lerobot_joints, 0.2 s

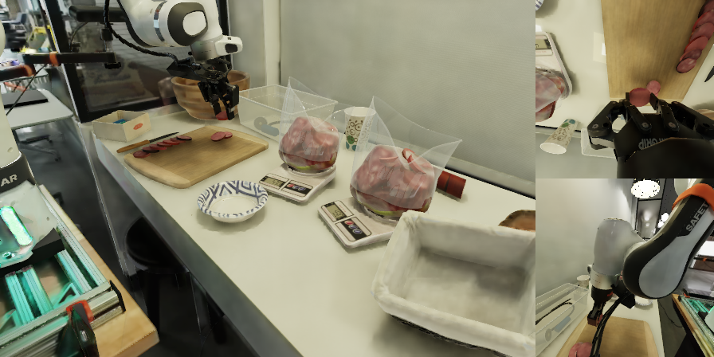R joints 19 19 -6 -132 0 162 6, 560 132 118, 18 3 -98, -13 99 0, 49. Camera 1 -667 416, 59 66 -47, 73 -68 -3
{"j1.pos": 19.4, "j2.pos": 18.8, "j3.pos": -5.9, "j4.pos": -132.0, "j5.pos": 0.2, "j6.pos": 162.4, "j7.pos": 5.6, "grip.pos": 56}

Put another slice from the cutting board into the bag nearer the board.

{"j1.pos": 12.0, "j2.pos": 5.5, "j3.pos": -7.3, "j4.pos": -137.4, "j5.pos": 1.5, "j6.pos": 153.1, "j7.pos": -8.6, "grip.pos": 10}
